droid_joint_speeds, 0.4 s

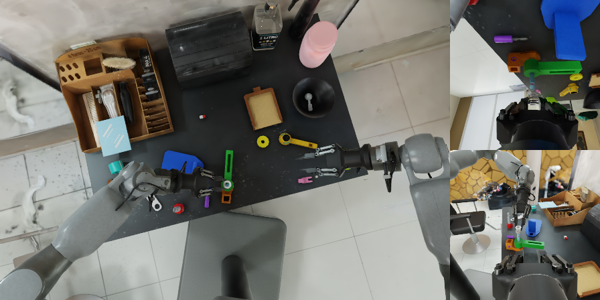R joints 54 44 -92 68 78 2 -83, 521 -95 233, -18 82 -54, 97 22 2, 30. L joints 119 25 -73 -104 110 0 -49, 434 108 125, 7 -82 -56, 100 8 0, 24. Camera 421 114 1150, 12 1 -99, 14 -99 1

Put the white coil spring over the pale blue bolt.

[0.00, 0.00, 0.00, 0.00, 0.00, 0.00, 0.00, 0.66, 0.06, 0.02, 0.00, 0.06, -0.02, 0.11, -0.04, 0.88]
